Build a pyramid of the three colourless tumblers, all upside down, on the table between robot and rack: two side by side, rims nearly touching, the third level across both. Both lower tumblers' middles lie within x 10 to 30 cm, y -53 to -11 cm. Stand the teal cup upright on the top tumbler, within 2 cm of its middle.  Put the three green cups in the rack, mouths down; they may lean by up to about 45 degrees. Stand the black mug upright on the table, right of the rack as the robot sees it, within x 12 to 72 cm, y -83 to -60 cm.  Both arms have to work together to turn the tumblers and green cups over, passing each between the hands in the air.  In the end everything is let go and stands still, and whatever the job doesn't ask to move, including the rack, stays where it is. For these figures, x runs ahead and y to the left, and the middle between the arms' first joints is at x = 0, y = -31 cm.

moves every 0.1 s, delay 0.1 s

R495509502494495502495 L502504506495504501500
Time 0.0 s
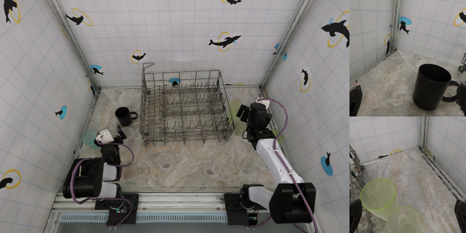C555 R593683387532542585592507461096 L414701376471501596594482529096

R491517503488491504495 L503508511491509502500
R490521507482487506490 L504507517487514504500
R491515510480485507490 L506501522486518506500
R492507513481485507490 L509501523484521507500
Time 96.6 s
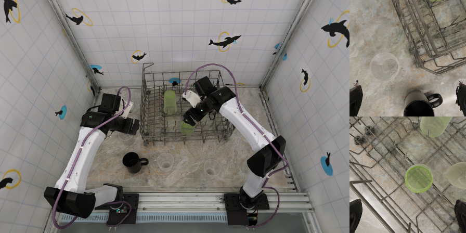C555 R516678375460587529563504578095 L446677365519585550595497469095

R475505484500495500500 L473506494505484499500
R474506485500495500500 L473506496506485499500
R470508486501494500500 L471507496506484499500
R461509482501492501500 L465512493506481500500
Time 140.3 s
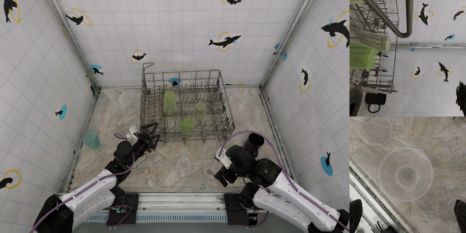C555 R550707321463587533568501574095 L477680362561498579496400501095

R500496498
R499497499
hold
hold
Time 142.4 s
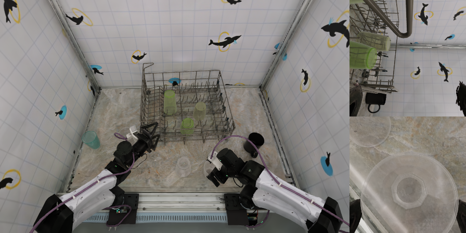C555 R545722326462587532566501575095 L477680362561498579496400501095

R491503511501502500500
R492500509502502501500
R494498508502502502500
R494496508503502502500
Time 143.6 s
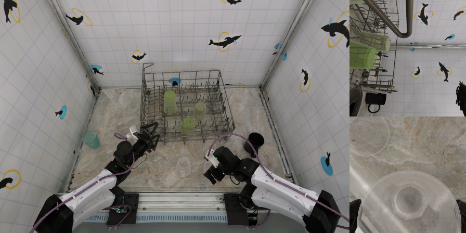C555 R542723328461586532567502574095 L477680362561498579496400501095

R502502500
R502501500
hold
R502501500
hold
R501501500
R501502500
R501501499
hold
hold
R501502499
R501502499
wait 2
R501501499499500499495
R501501499499500499495
R501501499500500499490
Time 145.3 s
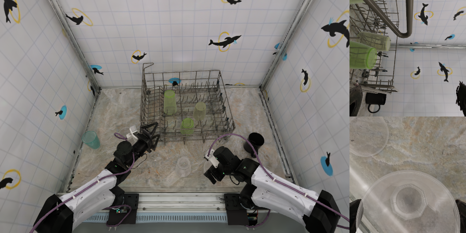C555 R542723328462586533567502574092 L477680362561498579496400501095

R500501499500500500490
R501501499500500500490
R501501499499500500490
R501502499499500499490
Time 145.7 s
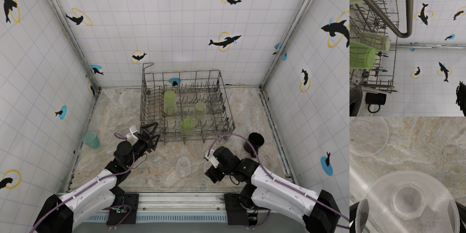C555 R542723328462586533567501574082 L477680362561498579496400501095

R501502499499500499495
R501501499499500500495
R502491495497500499495 L509499491500504501500
R504481490495499498505 L518499482500509501500
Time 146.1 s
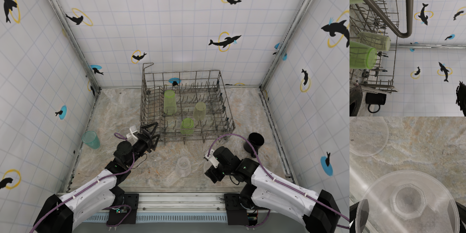C555 R542723328462587533567501574082 L477680362561498579496400501095

R500470493494501504500 L527499472500513500500
R493463499495502511500 L532498466501516500500
R489463502496503515500 L531498467501516500500
R487463504495506520500 L528501470500514501500
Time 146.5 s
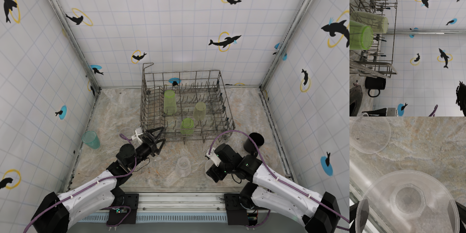C555 R543718327463588529569505573082 L486680355571498570496400501095

R484463505493507525500 L527501471500513501500
R482462505492508528500 L519501480500509501500
R479460505492506531500 L510501490500505501500
R476457505493505533500 L503499497
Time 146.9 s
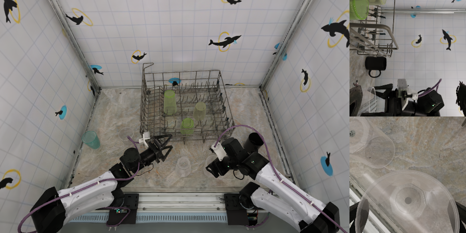C555 R542712329452583528574522563082 L493680347579499561497400502095

R475454508494505534500 L502498498
R474451512497506534500 L502498498
R475449514498506533500 L502498498
R475449516499506533500 L502498498
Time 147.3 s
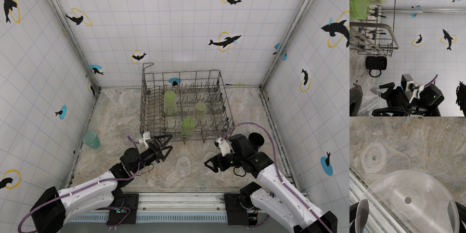C555 R539706331436572527573545551082 L494681347580499561497400502095

R476449517500507532500 L502498498
R476450517500507532500 L502498498
R477453517500507532500 L501498499
R479457517499507532500
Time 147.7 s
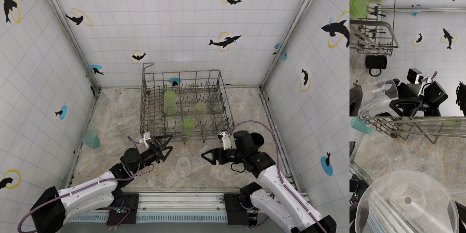C555 R535697336424556532565564541082 L494681346580499560497400502095

R480458516498507532500
R481456516499507532500
R481454515500507533500
R483456513499506533500 L500498500
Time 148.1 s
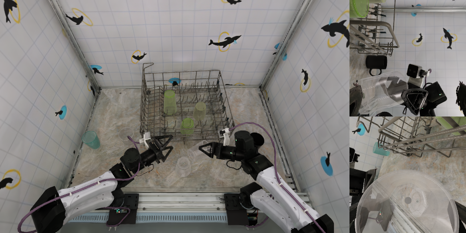C555 R531693341417540539552581528082 L494681346580499560498400501095

R484457510497506533500 L500497500
R485459508496505532500 L500497500
R486462507494505530500 L500497500
R488465508494506528500 L500497500
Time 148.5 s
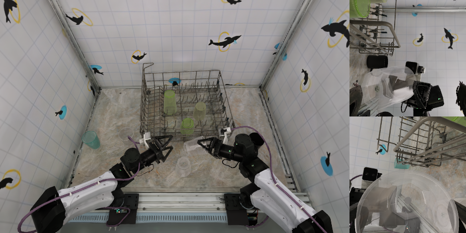C555 R527689344413523543532594515082 L494681346580499560498400502095

R490466508494507527500 L500497500
R493468508497506523500 L500497500
R494470508498506520500 L500498500
R494469508499505519500
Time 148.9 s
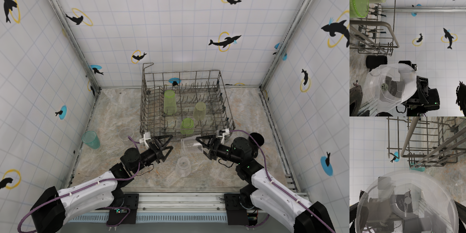C555 R524688346412514546515599499082 L494680346580499560498400501095

R494472506501503515500
R497475504504503512500
R499475503506502509500
R500477501507501508500
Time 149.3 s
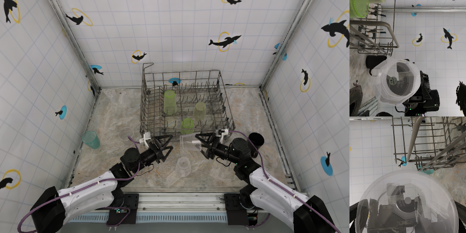C555 R523686347413509549506600493082 L494680346580499560498400501095

R500478501507501507500
R500479500507500506500
R500482500507500505500
R500485500506500504500
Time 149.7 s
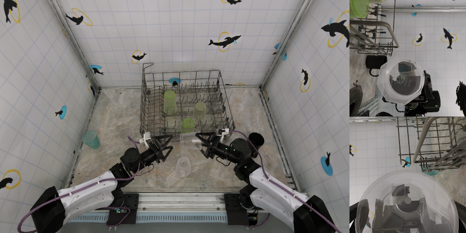C555 R523684347413505550503600495082 L494680346580499560498400501095

R500489499505500503500
R500494499503500501500
R500497499
hold
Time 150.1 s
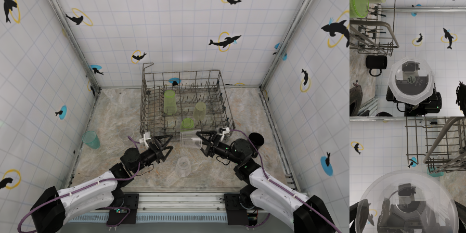C555 R523681348413501550500600499082 L494680346580499560498400501095

hold
hold
hold
hold
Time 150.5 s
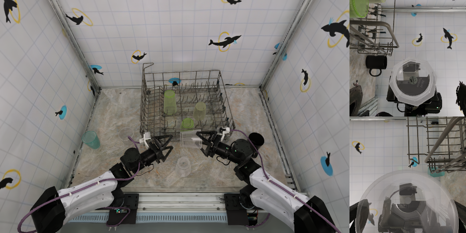C555 R523680347413500550500600500082 L494680346580499560498400501095

R496502501499504500500 L501497499501498498500
R493502502499508500500 L501494499502496497500
R487502496499508499500 L503494495502496497500
R487502494499507499500 L503496496501495498500
R491502497499506499500 L501498498500495499500
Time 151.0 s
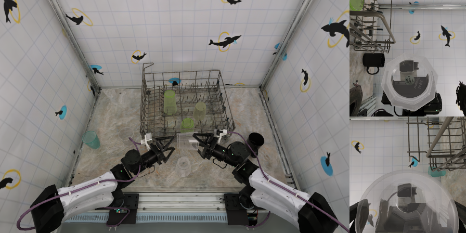C555 R518680344414500551500600500082 L496679344581497559496400500095

R494502498499505499500 L500499500500496499500
R496502498499503500500 L499499500500496499500
R494502495 L500500499
R495502495499501499500 L501500499500498499500
